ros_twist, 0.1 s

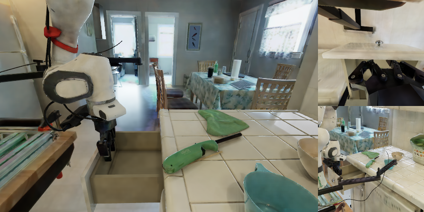R 256 234 -103, 3 1 -100, -5 100 1, 52. Camera 424 -229 263, 2 93 -36, 100 -1 1

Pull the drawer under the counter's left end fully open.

twist: {linear: {x: -0.091, y: -0.003, z: 0.000}, angular: {x: -0.04, y: 0.00, z: -0.01}}
gripper: {position: 0.051}
